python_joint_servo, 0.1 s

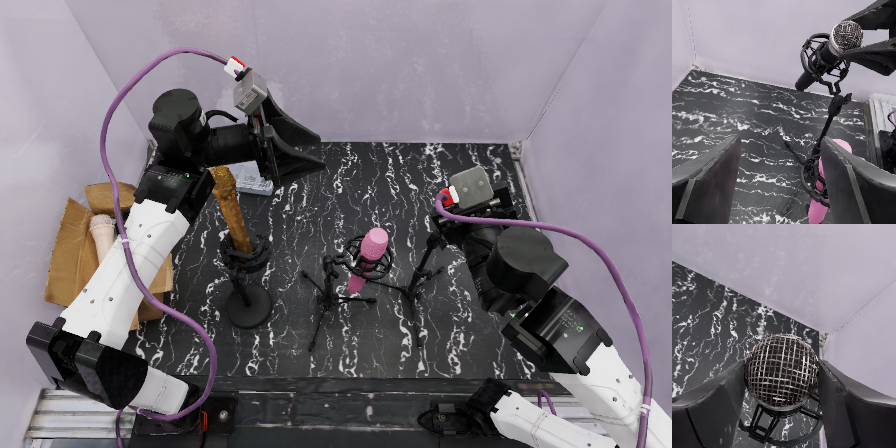R joints 42 51 68 -21 37 -26, 278 -205 408, 99 9 -6, 11 -86 49, 51. L joints -18 88 93 1 61 -11, 342 37 439, 19 -98 5, -98 -19 10, 59. Camera -82 4 899, 53 0 -85, 1 -100 1
right.servo_j([0.726, 0.892, 1.193, -0.366, 0.637, -0.462])
right.gripper.move(0.051)
left.servo_j([-0.307, 1.543, 1.630, 0.016, 1.073, -0.190])
left.gripper.move(0.059)

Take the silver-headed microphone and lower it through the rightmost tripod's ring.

right.servo_j([0.643, 0.848, 1.085, -0.264, 0.522, -0.470])
right.gripper.move(0.011)
